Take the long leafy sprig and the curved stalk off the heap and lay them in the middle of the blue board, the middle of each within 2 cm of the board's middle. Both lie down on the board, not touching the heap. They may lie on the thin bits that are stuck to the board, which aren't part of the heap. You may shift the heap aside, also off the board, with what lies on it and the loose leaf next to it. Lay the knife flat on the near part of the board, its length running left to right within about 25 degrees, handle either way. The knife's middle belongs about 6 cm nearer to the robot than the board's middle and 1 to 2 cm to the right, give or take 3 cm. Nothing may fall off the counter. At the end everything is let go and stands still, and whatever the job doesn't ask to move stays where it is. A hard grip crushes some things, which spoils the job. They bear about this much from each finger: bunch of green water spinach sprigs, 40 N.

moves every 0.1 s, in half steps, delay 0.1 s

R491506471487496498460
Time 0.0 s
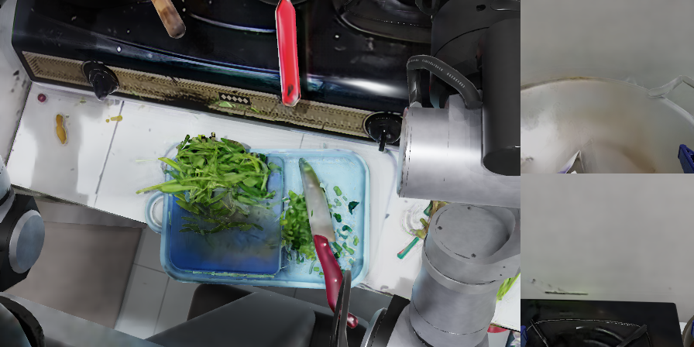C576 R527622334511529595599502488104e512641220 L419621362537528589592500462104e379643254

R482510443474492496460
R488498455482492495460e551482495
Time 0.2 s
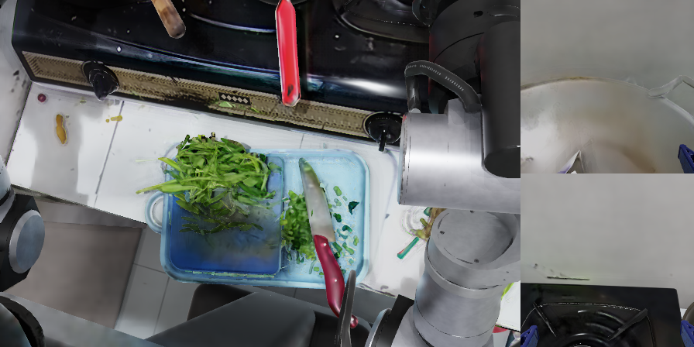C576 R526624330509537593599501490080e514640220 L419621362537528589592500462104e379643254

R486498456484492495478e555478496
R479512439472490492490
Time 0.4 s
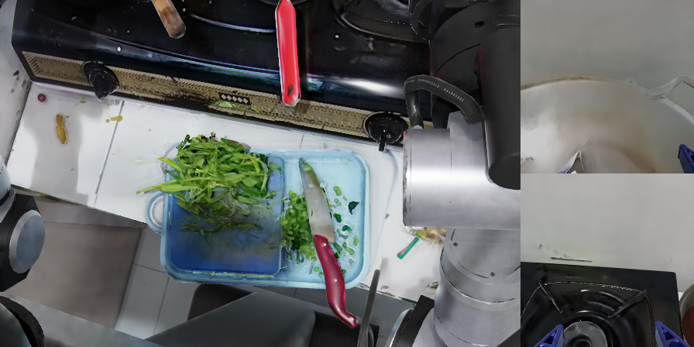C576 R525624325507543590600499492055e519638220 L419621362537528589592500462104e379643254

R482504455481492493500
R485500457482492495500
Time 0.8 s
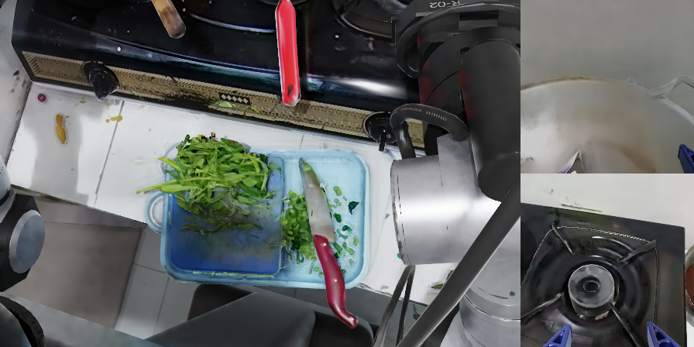C576 R520626313503558581600495499049e526633222 L419621362537528589592500462104e379643254

R486506456481492493500
R479512439473490494500
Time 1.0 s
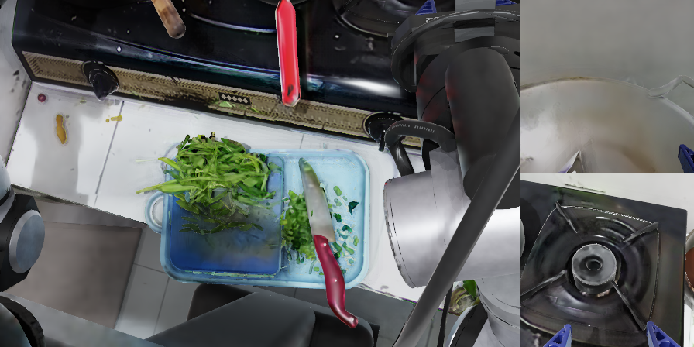C576 R519627308503564577600493502049e533628222 L419621362537528589592500462104e379643254

R486506456481492493500e580426488
R491510457481492491500e564426491
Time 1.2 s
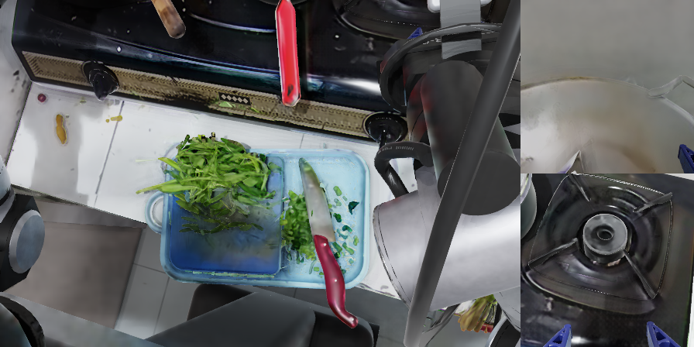C576 R517628303501571571600492506049e540622221 L419621362537528589592500462104e379643254

R476518443471488494500
R486510460481492493500
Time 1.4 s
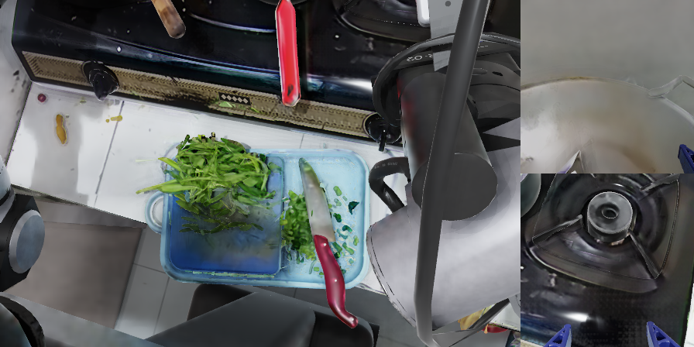C576 R515630297500577564599491510049e546615220 L419621362537528589592500462104e379643254

R484514463481492493500e531442505
R475524445471490494500e533426511
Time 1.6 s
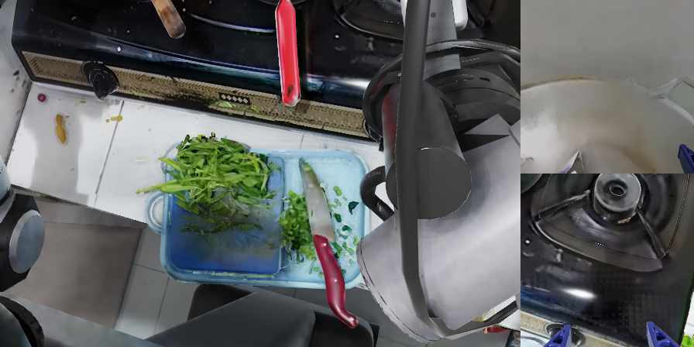C576 R513631293500581559599490514049e550609221 L419621362537528589592500462104e379643254

R486514462479494494500
R485520465484494496500
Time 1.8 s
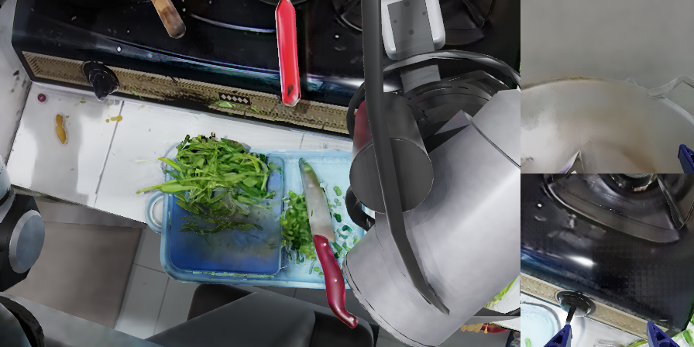C576 R511633288500586551598489518049e553603222 L419621362537528589592500462104e379643254

R476530451481494500500e509472501
R473532446479494500500e511466503
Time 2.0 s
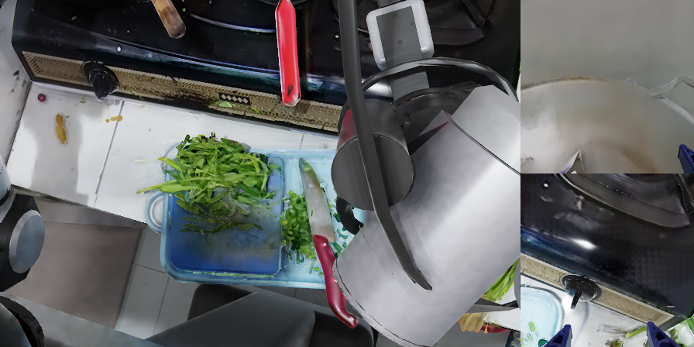C576 R509636284500589545597490520049e553601223 L419621362537528589592500462104e379643254

R472534450481494500500
R468540451479494500500
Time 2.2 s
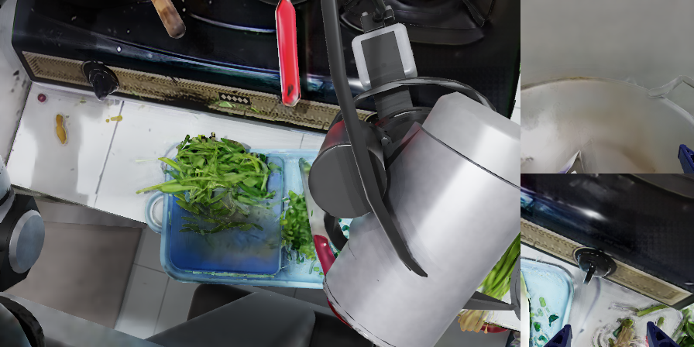C576 R506639278499592538597492522049e554598223 L419621362537528589592500462104e379643254

R465544448479494500500e498488515
R478526469487496500500e508470504
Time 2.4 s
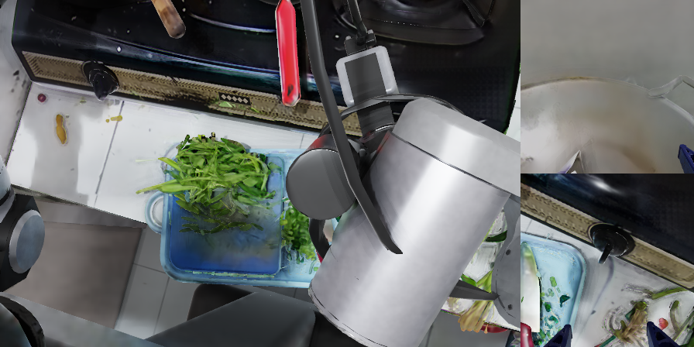C576 R503643273498595531597494525049e553598225 L419621362537528589592500462104e379643254

R483526472487496500500
R474540462484496501500
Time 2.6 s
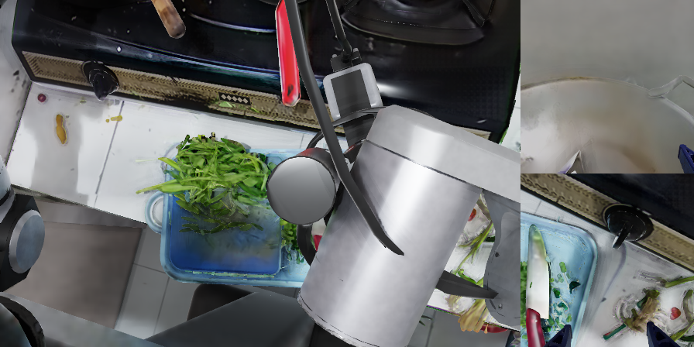C576 R501646270498596527596495526049e554596226 L419621362537528589592500462104e379643254

R465548454480494502500e491502519
R479530473487496500500e502480512
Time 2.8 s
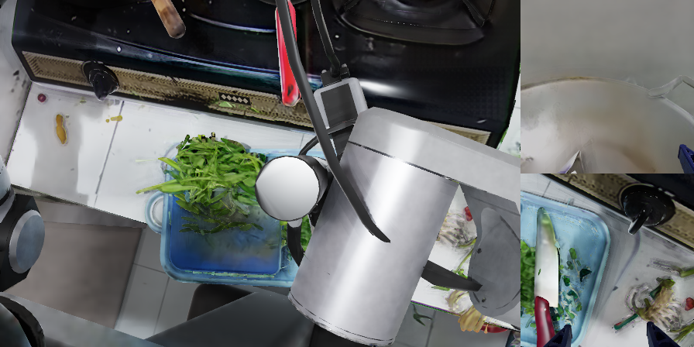C576 R497650266496598521596498528049e553597227 L419621362537528589592500462104e379643254

R484528474487496500500
R474540462484496501500
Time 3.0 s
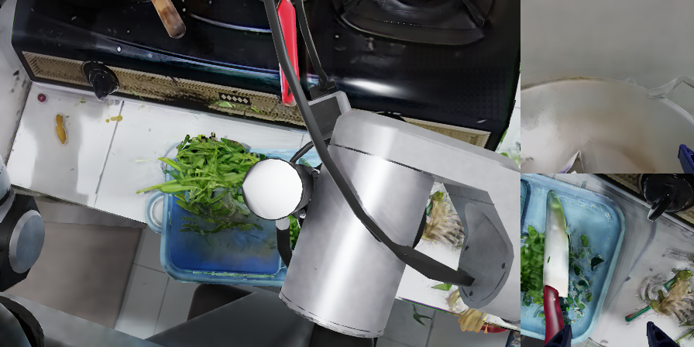C576 R495654263496599516596499529049e552596229 L419621362537528589592500462104e379643254

R468546458482496501500
R480530470487498500500e495488518
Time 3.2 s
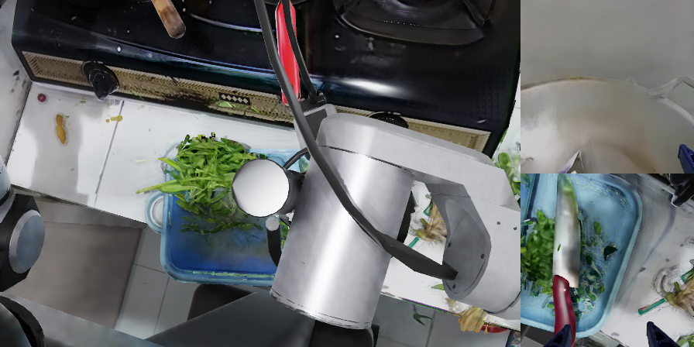C576 R492658259496599510595501531049e551598231 L419621362537528589592500462104e379643254

R485524478489498499500e500474519
R487524479489496499500
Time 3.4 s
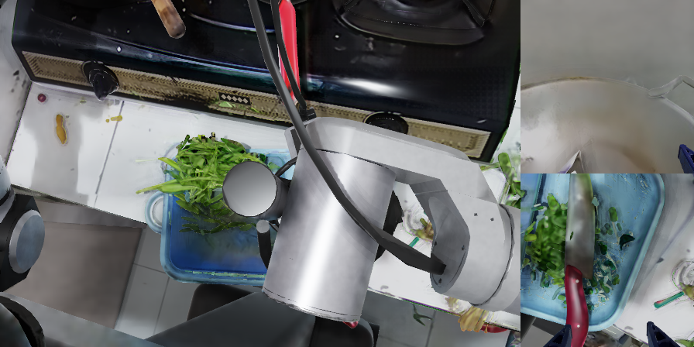C576 R490661256495600506595503531049e550598232 L419621362537528589592500462104e379643254

R485524478490498501500
R486518483492498500500e496488514
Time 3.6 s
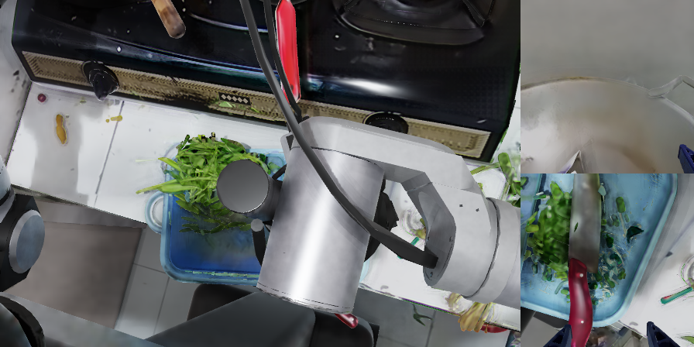C576 R489663254495600502595504532049e549597234 L419621362537528589592500462104e379643254

R489516485494498500500e498478515
R497512490
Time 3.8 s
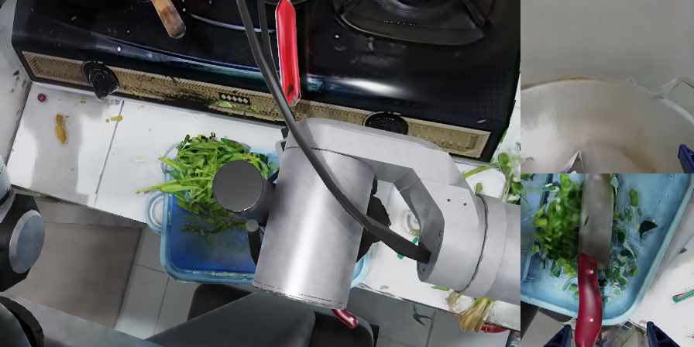C576 R487665252495600499594505533049e549597235 L419621362537528589592500462104e379643254

R495510491496500499500
R493508490
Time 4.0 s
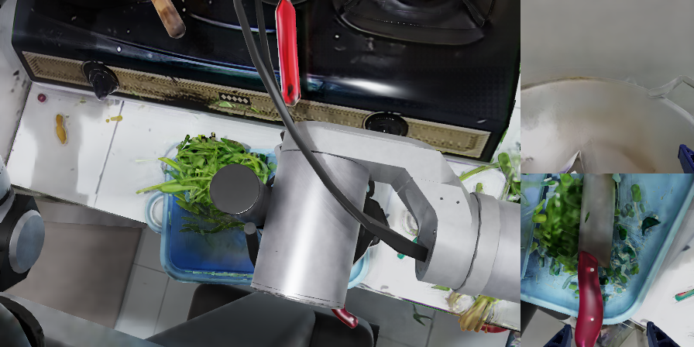C576 R487666251495600498594505533049e549596236 L419621362537528589592500462104e379643254

R493510490496500501500e499486509
R493510490494498502500e499482511
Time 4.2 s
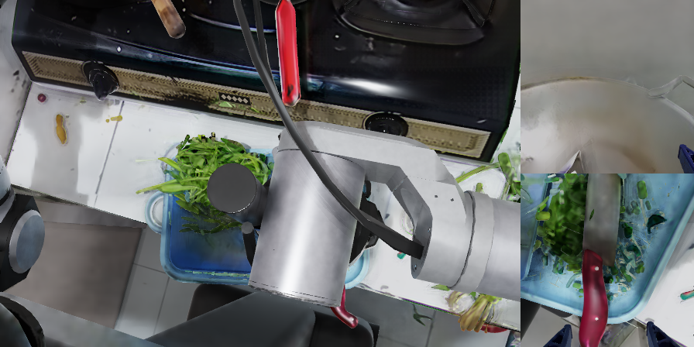C576 R486667250495600497594506533049e548596237 L419621362537528589592500462104e379643254

R501506496
hold
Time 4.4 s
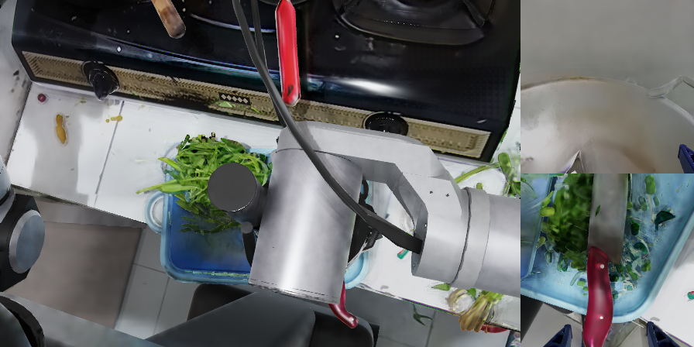C576 R485668250495600495594507533049e548594238 L419621362537528589592500462104e379643254

hold
hold
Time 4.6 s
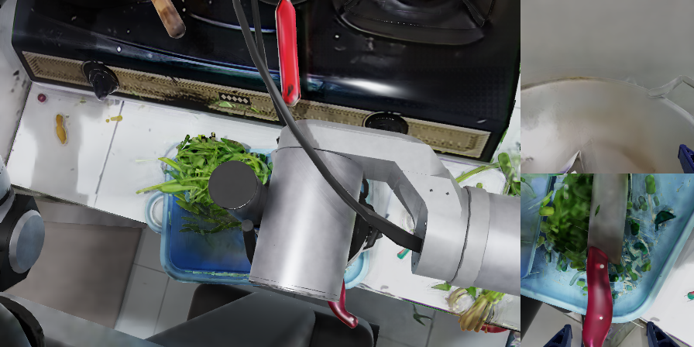C576 R485668249495600495594507533049e548595238 L419621362537528589592500462104e379643254

R493528490
R488550483500502500500
R489554476
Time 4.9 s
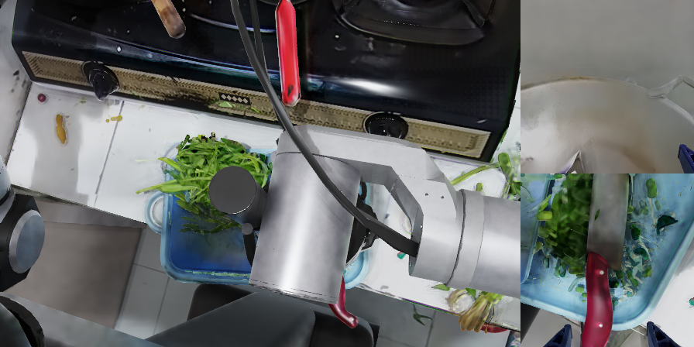C576 R485672249495600496594506533049e548596237 L419621362537528589592500462104e379643254

R493530485
R495526491
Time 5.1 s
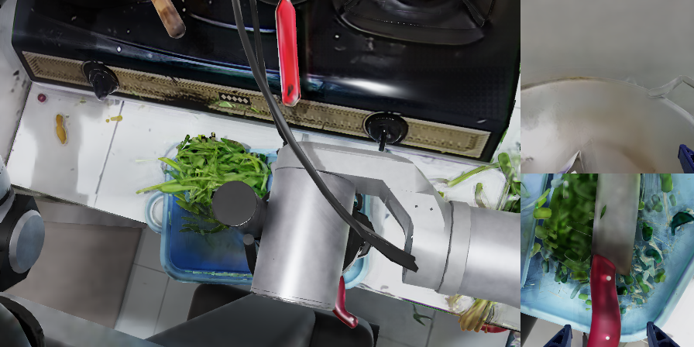C576 R484676247495600495594507533049e547600237 L419621362537528589592500462104e379643254

R495530497
R498528492
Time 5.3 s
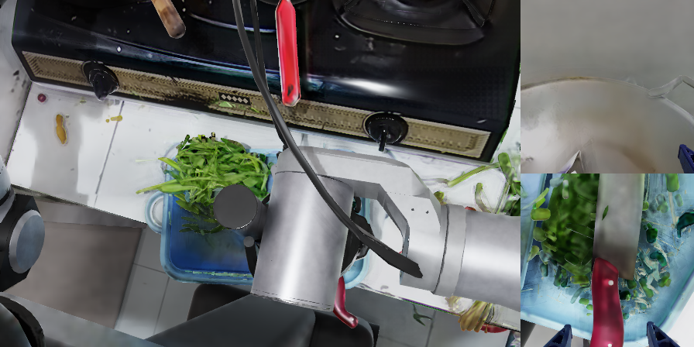C576 R483679247495600495594507533049e547601236 L419621362537528589592500462104e379643254

R498522494
R496520495500502500500
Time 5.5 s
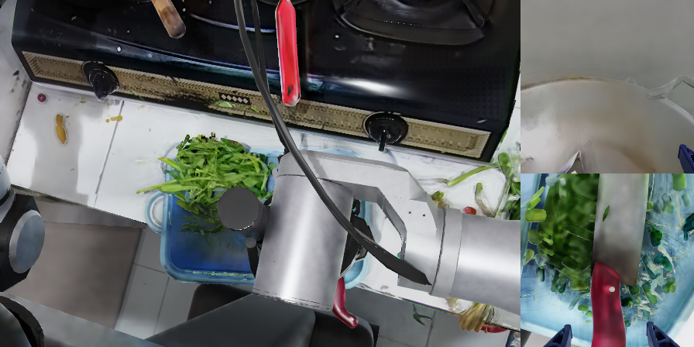C576 R483681246495600495594507533049e546603236 L419621362537528589592500462104e379643254

R496518495
R496516495e497504503
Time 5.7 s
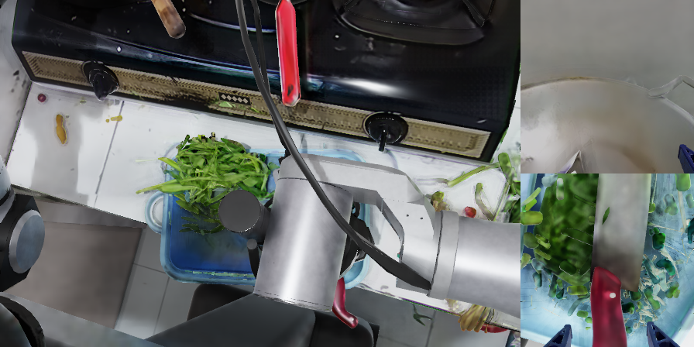C576 R483683246495600495594506532049e546604235 L419621362537528589592500462104e379643254

R497514497e497502503
R498514501
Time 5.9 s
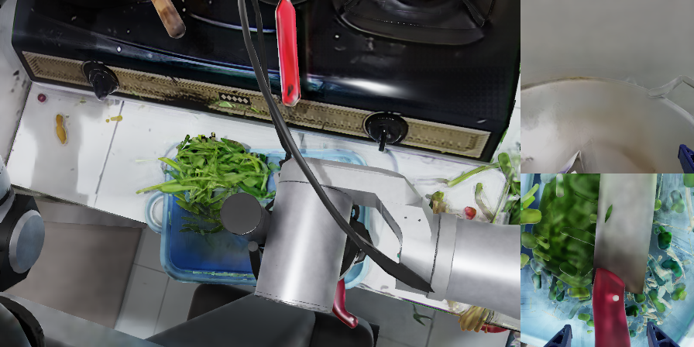C576 R483685246495600495595507532049e546604235 L419621362537528589592500462104e379643254

R498510501
R499504496500500500460
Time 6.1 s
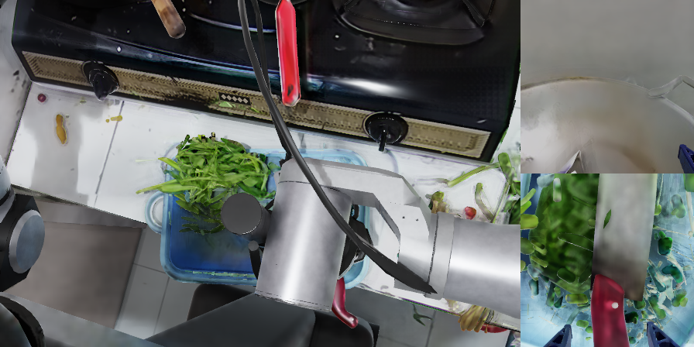C576 R483686246495600495595506532049e546604236 L419621362537528589592500462104e379643254

R499502498500500500460
R499502498500500500467
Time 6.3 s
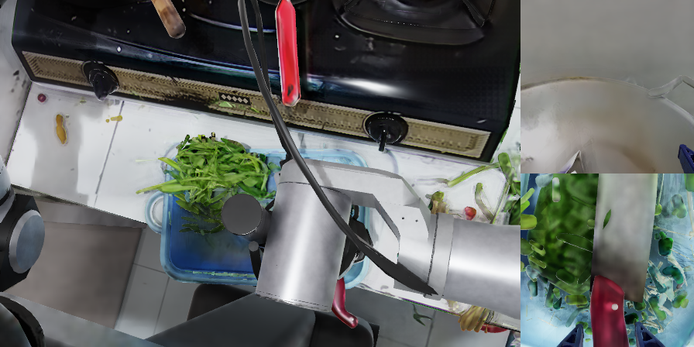C576 R483686246495600495595506532028e545604235 L419621362537528589592500462104e379643254

R499502498500500500481
R499500498500500500481
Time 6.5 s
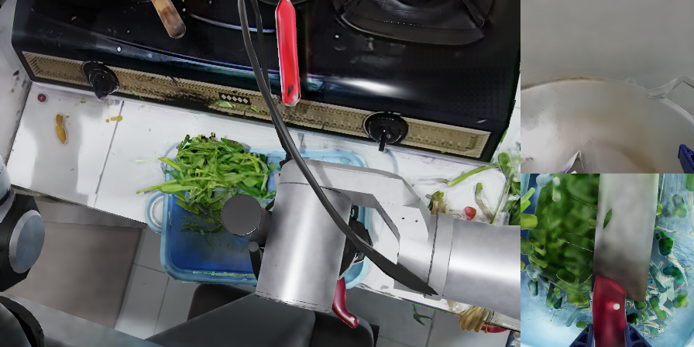C576 R483686246495600495595506532021e545605235 L419621362537528589592500462104e379643254

R499500498498500501481
hold
hold
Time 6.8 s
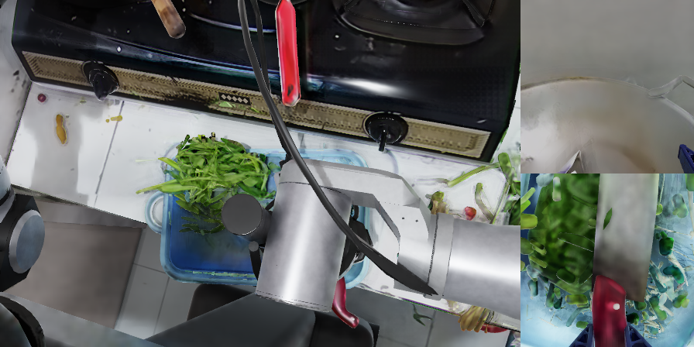C576 R483686246495600495595507532021e545605235 L419621362537528589592500462104e379643254

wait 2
R496454499500484500490
R491408499501470502490
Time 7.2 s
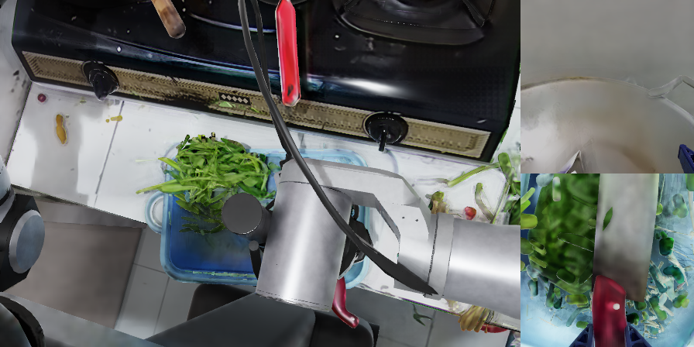C576 R483685245495600494594507534021e545603236 L419621362537528589592500462104e379643254

R478424511504462505490
R471460509504462505490
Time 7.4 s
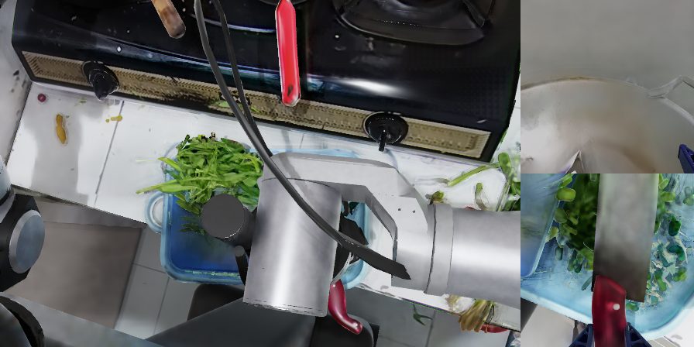C576 R481676245495600493589508545021e545600239 L419621362537528589592500462104e379643254

R461482502502462506490
R456492501501460504490
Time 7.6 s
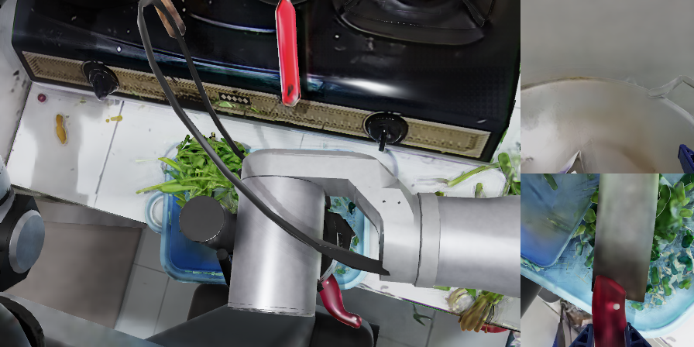C576 R478673245493600493581509557021e542599243 L419621362537528589592500462104e379643254

R455500497501462504490
R453500498501462504490e455494545
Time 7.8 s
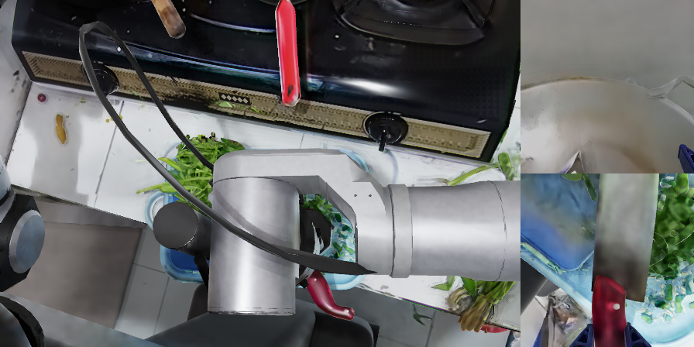C576 R473673245493599492572511569021e538600247 L419621362537528589592500462104e379643254

R453500498501462504490e451488546
R453500498501462504490
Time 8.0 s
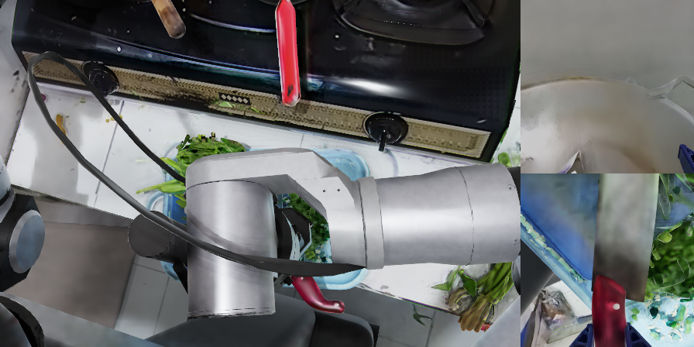C576 R468673244492599492561511578021e534600252 L419621362537528589592500462104e379643254

R455502497501462502490
R455502497501462502490
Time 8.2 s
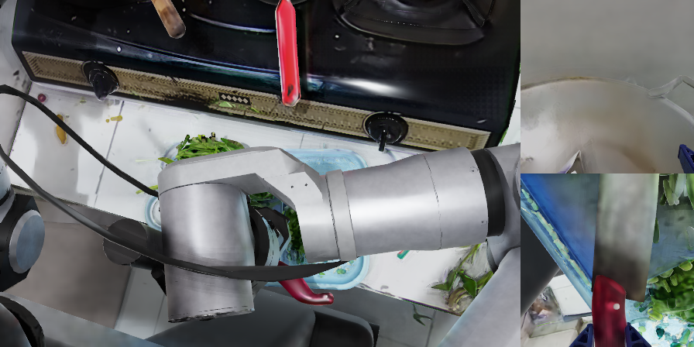C576 R463673244492599491549512586021e528600256 L419621362537528589592500462104e379643254

R460506498501462504490
R464510499501462504490
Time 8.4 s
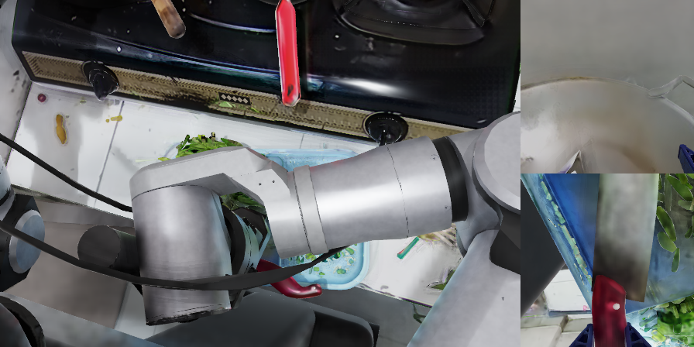C576 R458673243492599490536512592021e523601259 L419621362537528589592500462104e379643254

R477524501501472502490e473498515
R490532503501484502490e487502506
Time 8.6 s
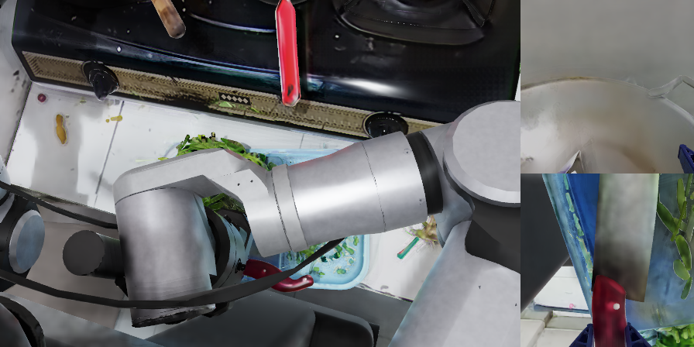C576 R455675243492599489524513596021e520601260 L419621362537528589592500462104e379643254

R499530503500490500490
R497524499500492500490
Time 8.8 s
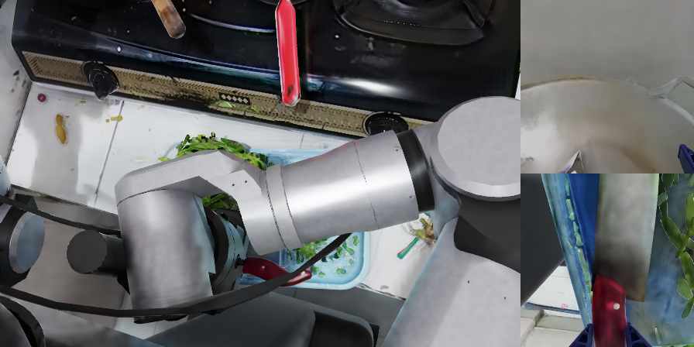C576 R454678244492599489519512597021e518601261 L419621362537528589592500462104e379643254

R496520499500494500490
R497516499500496500490
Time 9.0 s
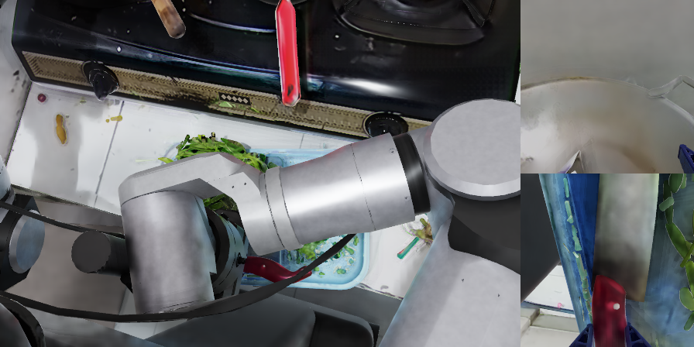C576 R454681244493599489516512598021e518602261 L419621362537528589592500462104e379643254

R497514499500496500490
R497514499498494501490
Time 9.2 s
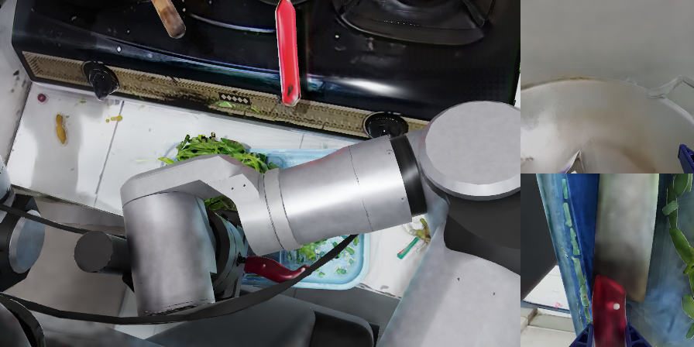C576 R454683243493599489515512598021e517603260 L419621362537528589592500462104e379643254

R496514499
R496512501501496502490
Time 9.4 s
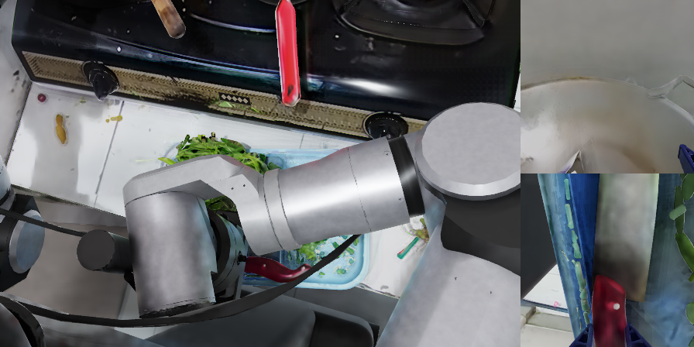C576 R453684243493599488513513598021e517604260 L419621362537528589592500462104e379643254

R498506501
hold
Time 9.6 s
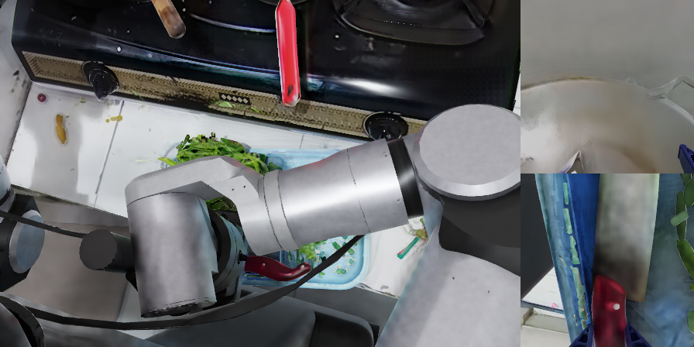C576 R453685243493599488511512599021e517604260 L419621362537528589592500462104e379643254

hold
hold
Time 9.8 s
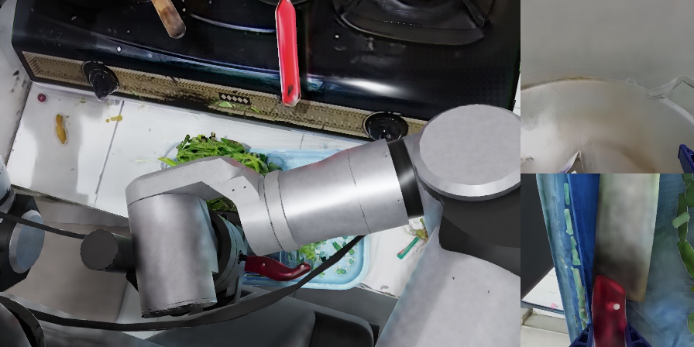C576 R453685243492599488511513599021e517604260 L419621362537528589592500462104e379643254

R502500499500500500515
R502500499500500500515
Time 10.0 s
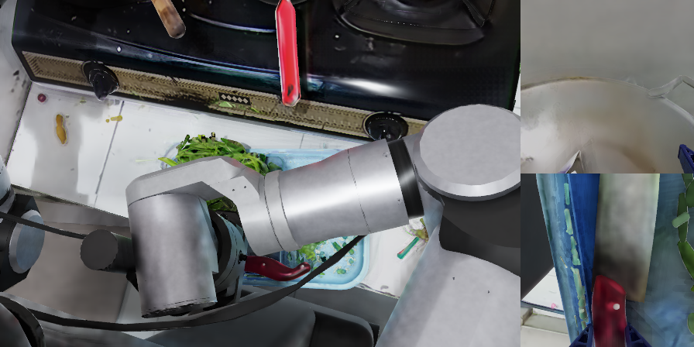C576 R453685243492599488511513599022e517604260 L419621362537528589592500462104e379643254

R500500500500500500511
hold
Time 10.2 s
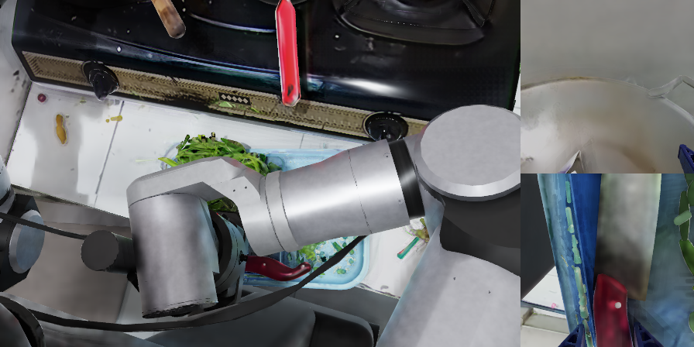C576 R453685243492599488511513599033e517604260 L419621362537528589592500462104e379643254

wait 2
R501462510505486503500
R503422522508470506500
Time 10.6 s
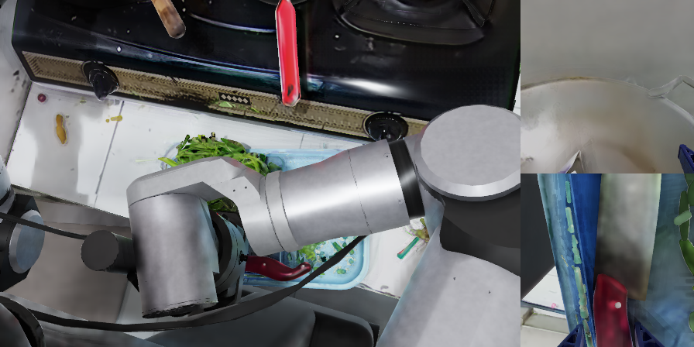C576 R453684243493599488509512599034e517603260 L419621362537528589592500462104e379643254

R503436529511466507488
R504472526511466507488
